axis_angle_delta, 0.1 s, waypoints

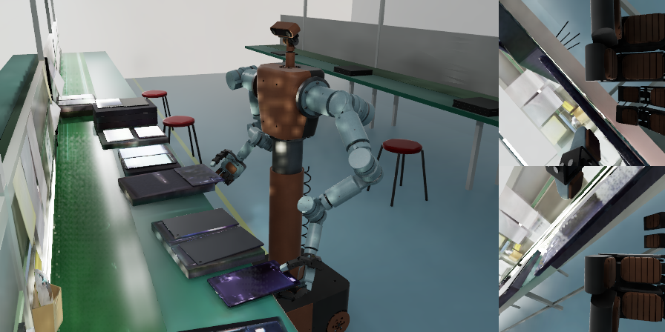R 234 -287 29, 92 39 0, -9 22 97, 104, tips -77 -55 120, -105 -172 114, -81 -184 110, -14 -82 62, 5 -92 52. L 435 586 0, 86 -41 32, 43 20 -88, 42, tips -74 77 106, -77 127 112, -55 142 112, -12 83 63, 8 92 53. Base. Camera 1187 1662 858, -48 -81 -34, -86 51 0

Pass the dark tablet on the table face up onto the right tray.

right position: -2.7 0.0 0.9; rotation: 0.53 0.53 0.66 9.1; gripper: 14.5; thumb: -0.2 1.0 0.3; index: -1.6 -2.5 -1.6; middle: -1.4 -2.5 -1.6; ring: 0.0 0.0 0.0; little: 0.0 0.0 0.1
left position: 2.0 -0.1 0.1; rotation: -0.92 -0.09 0.38 0.3; gripper: 4.4; thumb: 0.0 0.0 0.0; index: 0.0 0.0 0.0; middle: 0.1 -0.2 0.0; ring: 0.0 0.0 -0.1; little: 0.0 0.0 0.0
base: 0.0 0.0 -0.1
